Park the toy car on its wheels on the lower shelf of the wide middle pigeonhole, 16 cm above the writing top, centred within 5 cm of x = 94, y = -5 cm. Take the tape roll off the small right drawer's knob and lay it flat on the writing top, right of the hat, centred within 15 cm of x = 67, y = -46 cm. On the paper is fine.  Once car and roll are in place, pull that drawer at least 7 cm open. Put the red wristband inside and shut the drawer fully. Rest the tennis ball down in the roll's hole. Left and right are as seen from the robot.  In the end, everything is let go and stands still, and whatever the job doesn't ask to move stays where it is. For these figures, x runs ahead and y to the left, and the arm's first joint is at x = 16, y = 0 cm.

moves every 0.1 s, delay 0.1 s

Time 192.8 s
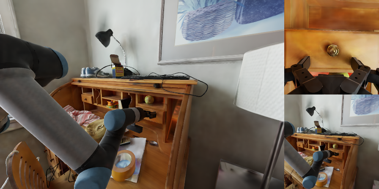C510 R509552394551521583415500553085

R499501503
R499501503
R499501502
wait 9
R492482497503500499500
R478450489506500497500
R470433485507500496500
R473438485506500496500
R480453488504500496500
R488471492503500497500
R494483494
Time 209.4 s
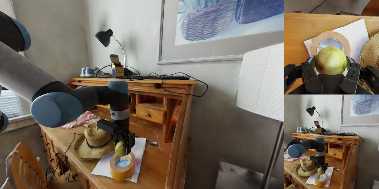C510 R476579344501600502415500552060

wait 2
R500506499
R500512499
R500518499
R499524499
R498528499
R498530499
R497531499
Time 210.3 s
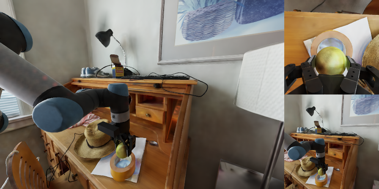C510 R477583344502600502415501552060

R497525499
R497523499
R497520499
R497517499
R497515499
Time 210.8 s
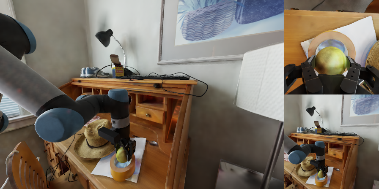C510 R477588344502600502415501552060

R497512499501500501524
R497510499501500501524
R497508499501500501524
R497508499500500501524
R497507499500501501520
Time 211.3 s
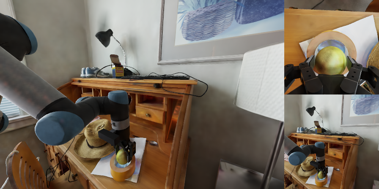C510 R477590344503600503415501552065

R497507499500501501505
R498505499
R499503499
hold
hold
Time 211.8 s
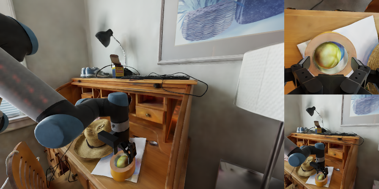C510 R476592344502600503415500553085

hold
hold
hold
R500493499
R500487499
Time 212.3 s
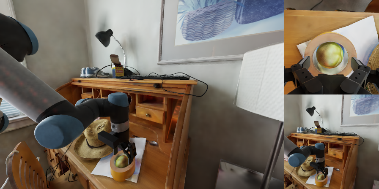C510 R476592344502600503415500553085

R499481498
R500476498
R500472497
R500471497
R501474498
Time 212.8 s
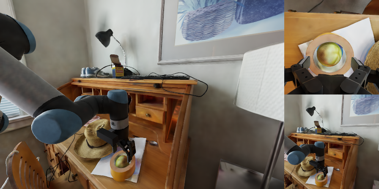C510 R475589343501600503415499553085

R501474498
R501473498
R500472497
R500471497
R500470497
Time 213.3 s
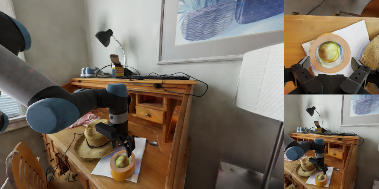C510 R475581343501600503415499553085

R500470497
R501474498
R501480499
R502486499
R502490500
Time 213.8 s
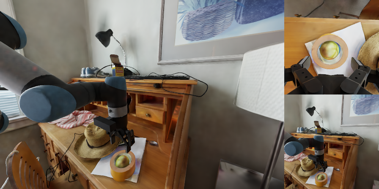C510 R474575342501600503415499553085

R502492500
R502494500
R501496500
R501498500
hold
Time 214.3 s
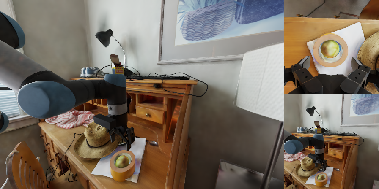C510 R475573342502600503415500553085

hold
hold
hold
hold
hold
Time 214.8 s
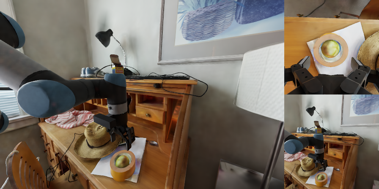C510 R475572342502600503415500553085

hold
hold
hold
hold
hold
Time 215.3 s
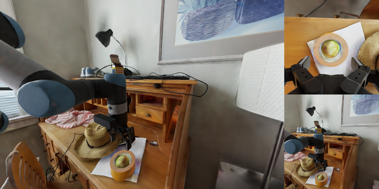C510 R475572342502600503415500553085

hold
hold
hold
hold
hold
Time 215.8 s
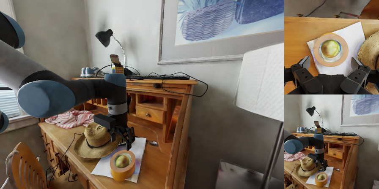C510 R475573342502600503415500553085

done
